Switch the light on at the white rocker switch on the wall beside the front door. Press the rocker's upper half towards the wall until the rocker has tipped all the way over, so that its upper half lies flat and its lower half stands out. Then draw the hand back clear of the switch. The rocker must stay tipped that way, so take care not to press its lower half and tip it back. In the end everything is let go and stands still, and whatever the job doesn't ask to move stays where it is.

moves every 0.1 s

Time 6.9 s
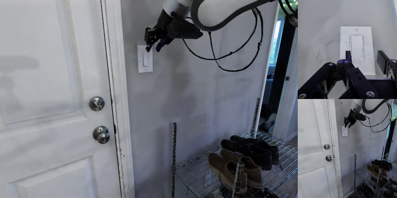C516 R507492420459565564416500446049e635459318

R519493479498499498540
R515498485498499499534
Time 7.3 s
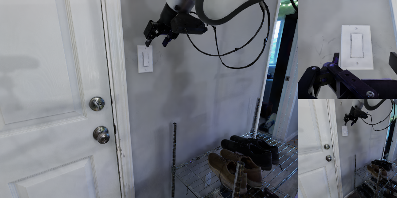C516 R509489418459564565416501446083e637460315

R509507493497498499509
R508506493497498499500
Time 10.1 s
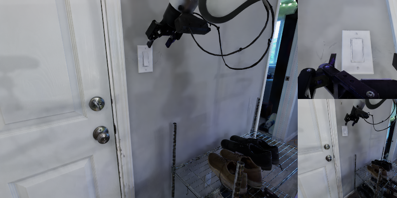C516 R511491416459566562417500445088e639460314

hold
hold
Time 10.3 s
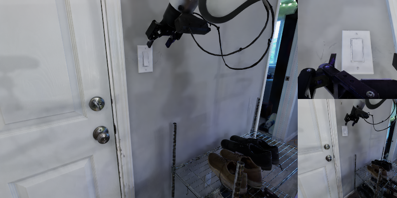C516 R511491416459567562417500445088e639460314

hold
hold
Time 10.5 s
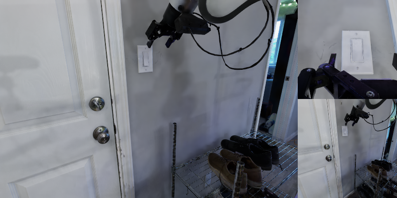C516 R511491416459567562417500444088e639460314

hold
hold
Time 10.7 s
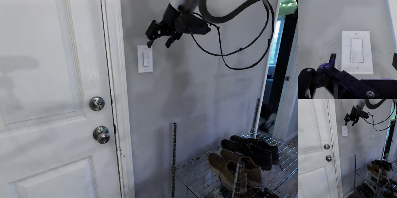C516 R511491416459567562417500444088e639460314

hold
hold
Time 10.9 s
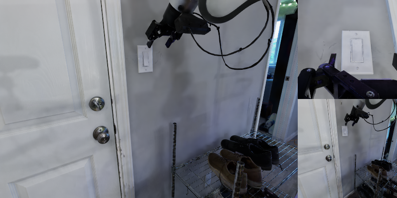C516 R511491416459567562417500444088e639460314

done
